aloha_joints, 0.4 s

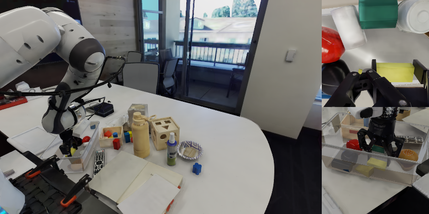R joints -20 61 38 -127 -93 149 -25, 364 246 29, 0 2 -100, -88 -48 -1, 61. Camera -10 -539 653, 78 45 -44, 49 -87 -1
[-0.341, 1.071, 0.655, -2.215, -1.625, 2.594, -0.439, 0.69]

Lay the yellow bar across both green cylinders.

[-0.554, 0.773, 0.905, -2.443, -1.309, 2.545, -0.636, 0.23]
